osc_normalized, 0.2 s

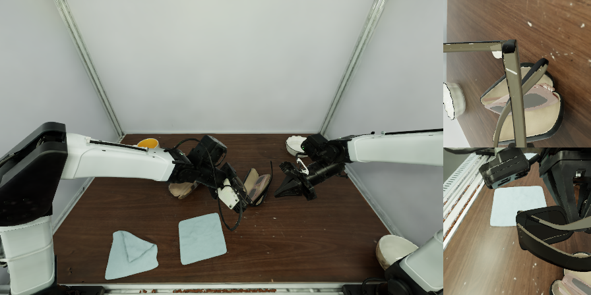R 231 -165 138, -22 84 -49, 97 24 -3, 0. L 274 -53 110, 17 -72 -68, -31 61 -73, 4. Camera -87 6 580, 77 0 -63, -1 -100 0

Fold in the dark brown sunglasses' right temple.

[-0.078, 0.106, 0.036, -0.003, 0.006, 0.004, 0.99, 0.000, 0.000, 0.000, 0.000, 0.000, 0.000, 1.00]
